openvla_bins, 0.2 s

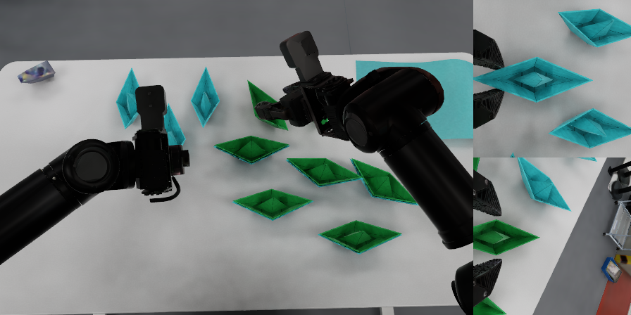R 77 -126 891, -36 -20 91, 84 -50 22, 58. L -141 10 896, -3 1 100, 100 -9 3, 25. Camera 857, 0 -42 -91

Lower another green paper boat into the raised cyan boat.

128 128 129 128 129 128 143 128 121 113 128 128 129 62
